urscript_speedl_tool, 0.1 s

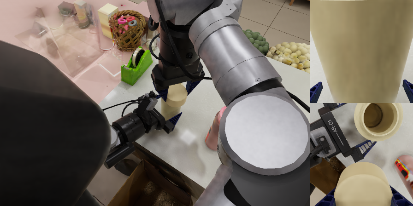R 58 475 342, -2 100 5, 95 0 30, 61. L 57 651 427, 74 18 64, 65 1 -76, 102. Camera 716, 0 83 55, 100 0 0

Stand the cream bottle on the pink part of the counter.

speedl(in_tool([0.000, 0.000, 0.000, 0.00, 0.00, 0.00]), a=5) # right
rq_move(204) # right
speedl(in_tool([0.000, 0.000, 0.000, 0.00, 0.00, 0.00]), a=5) # left
rq_move(10) # left
